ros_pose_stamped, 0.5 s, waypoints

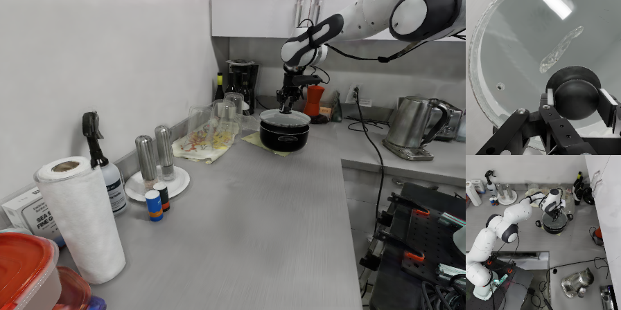R 716 -320 190, 9 -4 -99, 41 91 0, 46. Camera 238 655 501, 56 -68 -47, -77 -64 2
pose: {position: {x: 0.7162, y: -0.3203, z: 0.1896}, orientation: {x: 0.208, y: 0.977, z: -0.010, w: 0.050}}
gripper: {position: 0.0464}

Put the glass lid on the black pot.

pose: {position: {x: 0.7112, y: -0.3242, z: 0.1741}, orientation: {x: 0.208, y: 0.978, z: -0.010, w: 0.035}}
gripper: {position: 0.0060}
